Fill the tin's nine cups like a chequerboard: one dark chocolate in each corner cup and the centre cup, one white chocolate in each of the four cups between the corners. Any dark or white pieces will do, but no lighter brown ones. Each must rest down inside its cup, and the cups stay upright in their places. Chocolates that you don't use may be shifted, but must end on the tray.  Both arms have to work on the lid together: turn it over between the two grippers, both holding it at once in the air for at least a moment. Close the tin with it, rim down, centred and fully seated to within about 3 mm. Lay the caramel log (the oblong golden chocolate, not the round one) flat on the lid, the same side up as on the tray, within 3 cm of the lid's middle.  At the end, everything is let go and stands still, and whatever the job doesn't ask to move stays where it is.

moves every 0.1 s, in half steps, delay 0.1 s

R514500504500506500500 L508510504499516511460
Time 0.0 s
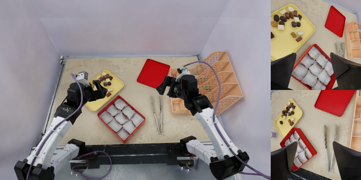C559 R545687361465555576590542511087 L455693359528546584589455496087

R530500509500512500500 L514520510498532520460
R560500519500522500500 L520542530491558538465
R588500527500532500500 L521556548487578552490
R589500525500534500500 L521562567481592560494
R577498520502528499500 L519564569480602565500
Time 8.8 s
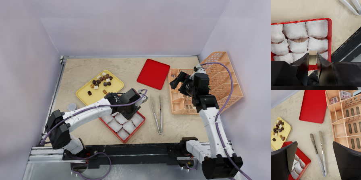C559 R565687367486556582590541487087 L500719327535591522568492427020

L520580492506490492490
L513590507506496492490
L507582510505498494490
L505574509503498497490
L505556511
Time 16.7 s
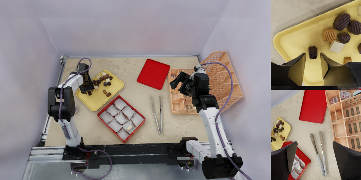C559 R565687367486556582590541487087 L423744385484594531589500545037

L501508502
L501504502
hold
hold
hold
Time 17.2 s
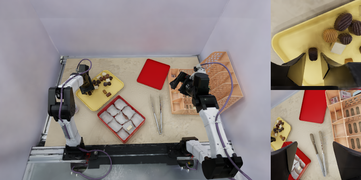C559 R565687367486556582590541487087 L423745385484593532589500545037

hold
hold
hold
hold
L500500500498500501472
L500500500498500501472
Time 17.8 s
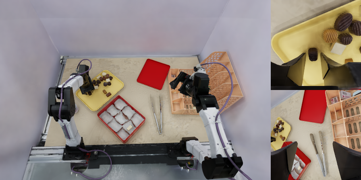C559 R565687367486556582590541487087 L423745385484593532589500545029

L500500500498500501480
L500498500498500501488
L500498500498500501488
L500498500498500501488
L500482506500500500490
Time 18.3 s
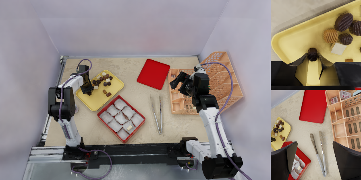C559 R565687367486556582590541487087 L423745385484593532589500545022

L501468510504500499490
L500440513506506500490
L502416512508512500490
L515386502511530501490
L531358492513546500490
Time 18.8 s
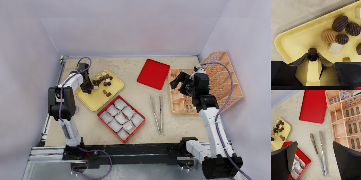C559 R565687367486556582590541487087 L423740387484593532590501543022

L581360477521570502490
L623376470526588502490
L673414449526602502490
L695448433523604501490
L691468426521600502490
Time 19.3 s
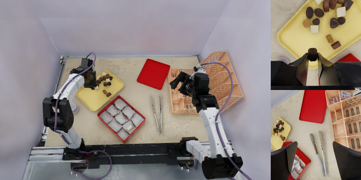C559 R565687367486556582590541487087 L442721380500589546600501499022

L684466430523594499490
L672460440527586498490
L664458447528580496490
L636476460527566492490
L613492471524556490490
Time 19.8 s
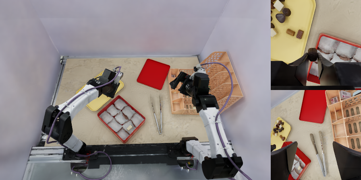C559 R565687367486556582590541487087 L474718366523585548586506449022

L574524488520530490490
L551542501517512486490
L533556506513504488490
L526566509511504488490
L524556509510504491490
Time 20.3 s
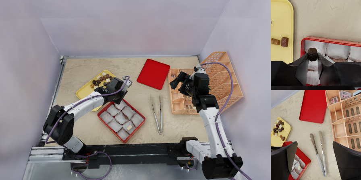C559 R565687367486556582590541487087 L480730363528583548581507441022

L521546506508504491490
L522528510508504491490
L522520510510504491490
L519520507508504491490
L516522503506504494490
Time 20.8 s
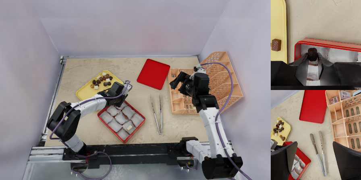C559 R565687367486556582590541487087 L480739363528583548581506441022

L508520500503504497490
L503516497502504499490
L503510497
L504504499503504497490
L506502500503504497490
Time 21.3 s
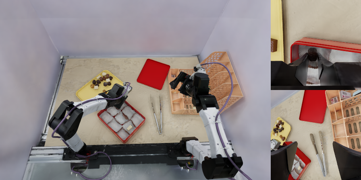C559 R565687367486556582590541487087 L479742362527584547581507441022

L506500500503504497490
L509500501505506496490
L509498501505504494490
L507498502503504497490
L507496502503504497490
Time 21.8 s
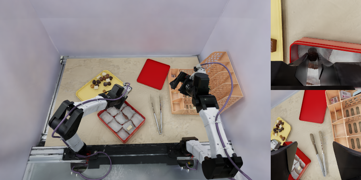C559 R565687367486556582590541487087 L479743362528584547581507441022

L507494502503504497490
L504494501
L504496499
L504496499
L504496499
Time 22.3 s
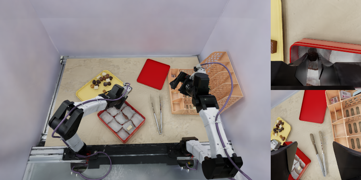C559 R565687367486556582590541487087 L480743363528583548580507440022

L504496499
L502496499
L502496499
L502496499
L500496500
L500496500
L500496500
hold
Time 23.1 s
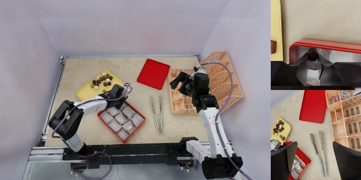C559 R565687367486556582590541487087 L480742363529583548580507440022

hold
hold
hold
L499500498500500500514
L499500498500500500509
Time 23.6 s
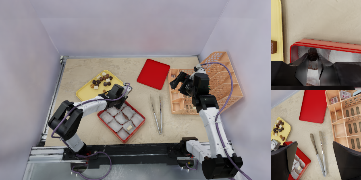C559 R565687367486556582590541487087 L480742363529583548580507440023

L500500500500500500507
hold
L499488498
L499472498
L499432498
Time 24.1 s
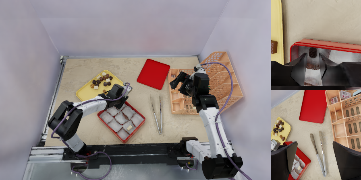C559 R565687367486556582590541487087 L480741363529582549580507440031

L500396500
L496374501496500501500
L487376493493500504500
L463416495483486507512
L439452500477472507512
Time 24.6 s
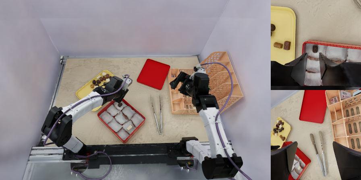C559 R565687367486556582590541487087 L481718365532580551580507440034

L402490528470450505509
L373510556468430504500
L353528579465416502500
L350540584463412501500
L353540581465412501500
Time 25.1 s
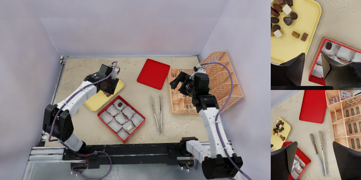C559 R565687367486556582590541487087 L461717377514587548596500472042

L357534580469414501500
L378534571475424501500
L396536564479432500500
L424552546484450501500
L441562539490466501500
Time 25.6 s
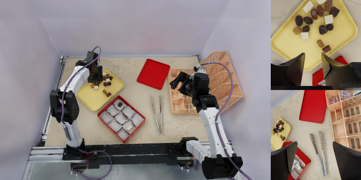C559 R565687367486556582590541487087 L440722394497592540599497515042

L458572519490478503500
L469572514495486504500
L477568507497488503500
L479566498493490504500
L481552500493490504500
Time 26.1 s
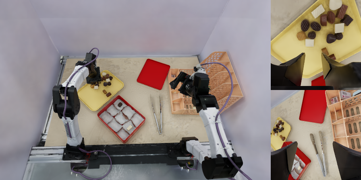C559 R565687367486556582590541487087 L437731395495593537598497520042

L479542500493490504500
L479534498495490504500
L480532496493490504500
L480530496493490504500
L480526498493490504500
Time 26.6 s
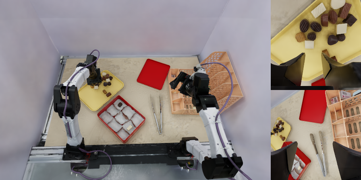C559 R565687367486556582590541487087 L437733395495593536598498520042

L479526498495490504500
L479526498495490504500
L480524498495490504500
L487516498495494504500
L495508497
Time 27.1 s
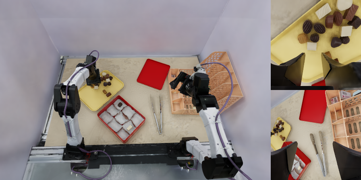C559 R565687367486556582590541487087 L434736395492594534597499524042

hold
L502494499
L502494499
L502494499
L502494499
L502494499
L502496499
L502494499
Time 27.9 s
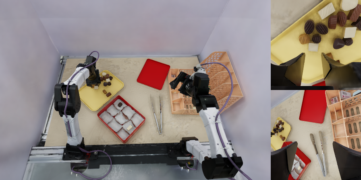C559 R565687367486556582590541487087 L434737395491594533597500525042

L503494501
L503494501
L503494503
L501496502
L501496502
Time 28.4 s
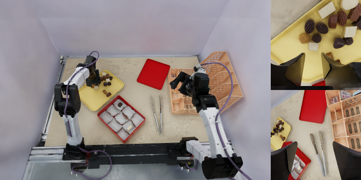C559 R565687367486556582590541487087 L434737395491594533597500525042

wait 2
L499506504
L500516508504500499500
L500524508
L502532508
L501540504
L501546497
L501550497
L501552496
